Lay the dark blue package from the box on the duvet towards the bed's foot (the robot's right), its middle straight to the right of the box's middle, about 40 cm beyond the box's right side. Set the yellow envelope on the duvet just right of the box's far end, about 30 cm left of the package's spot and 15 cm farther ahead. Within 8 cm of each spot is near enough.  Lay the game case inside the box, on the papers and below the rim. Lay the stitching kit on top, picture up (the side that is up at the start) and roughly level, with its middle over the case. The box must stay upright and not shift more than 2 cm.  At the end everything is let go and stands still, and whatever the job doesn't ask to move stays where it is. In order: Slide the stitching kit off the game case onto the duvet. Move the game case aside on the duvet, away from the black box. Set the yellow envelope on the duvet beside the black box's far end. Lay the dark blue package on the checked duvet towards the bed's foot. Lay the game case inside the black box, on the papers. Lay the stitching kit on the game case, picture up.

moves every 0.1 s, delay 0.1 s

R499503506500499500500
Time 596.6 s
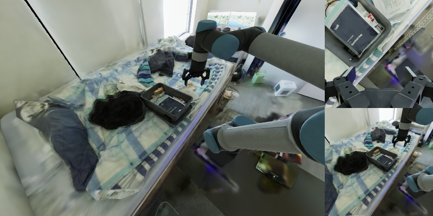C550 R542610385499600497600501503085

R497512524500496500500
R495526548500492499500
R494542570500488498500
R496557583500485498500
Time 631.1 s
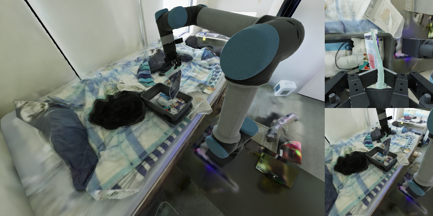C550 R517603420525594477569466436000

R512501513
R512501513
R508501509
R508501510
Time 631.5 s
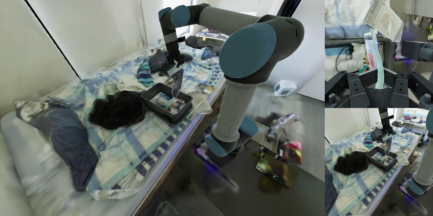C550 R521602423525594477569466436000

R509501511
R512501514
R512501513
R511501514
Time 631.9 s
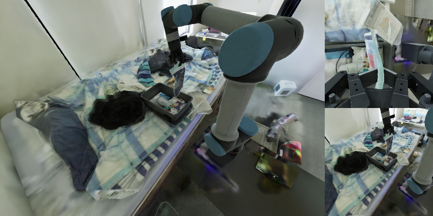C550 R524602427525594477569466436000

R511502514500501500500
R511502514
R508502510
R508502510
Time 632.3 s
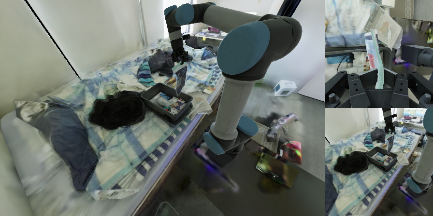C550 R528602431525594477569466436000

R509502511
R512501513
R512501513
R512502514
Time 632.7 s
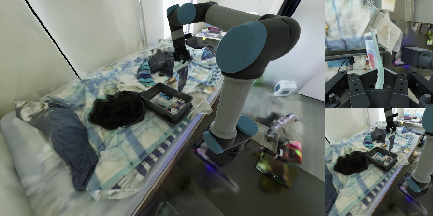C550 R532601434525594477569466436000

R512502514
R512502514
R508502510
R508502510
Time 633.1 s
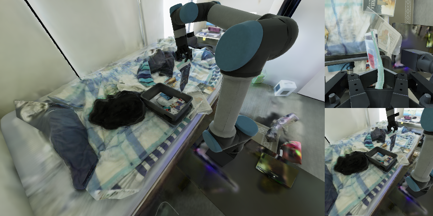C550 R536601439525594477569466436000

R509502511
R512502513499501500500
R512503513
R513503513
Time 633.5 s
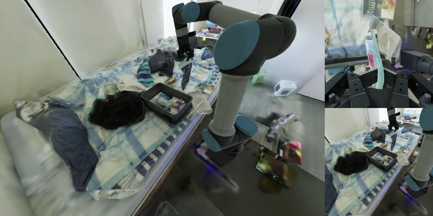C550 R539601442525594477568466435000

R513503513
R512502513
R508502510
R509503510
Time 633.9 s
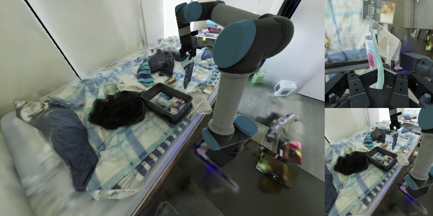C550 R544601446525594476568466435000

R510504510
R513504512
R512504513
R513504513
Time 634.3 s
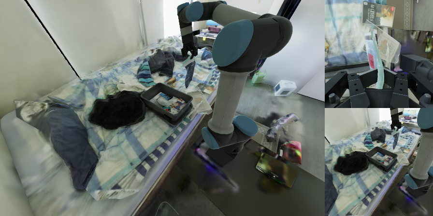C550 R547601449525594476568466435000

R513504513
R513504512
R509503510
R509504509500501500500
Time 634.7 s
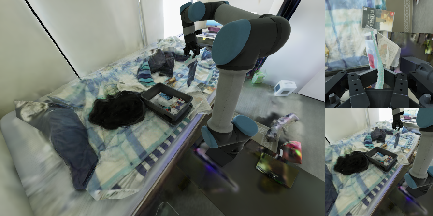C550 R552602453525594476568466435000

R511505510
R513506512
R513506512
R513506512
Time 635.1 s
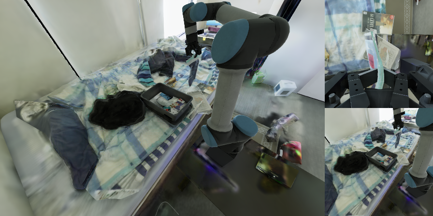C550 R555603456524594476568466435000

R514506511
R514506511
R509504509
R509505509
